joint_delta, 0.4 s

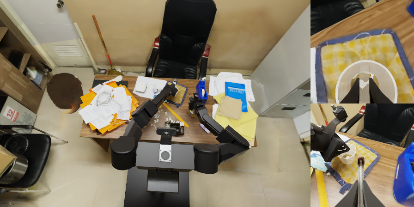R joints -30 47 51 -110 -50 -28 30, 491 -199 195, 83 30 -47, 35 -94 2, 6. L joints 51 7 -50 37 34 2 -37, 639 -82 76, 58 -37 -73, -53 -85 1, 12. Camera -159 48 1349, 46 1 -89, 6 -100 2

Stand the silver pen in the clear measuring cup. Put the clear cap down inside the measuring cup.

R500500500500500500500496 L503508498483500498506496
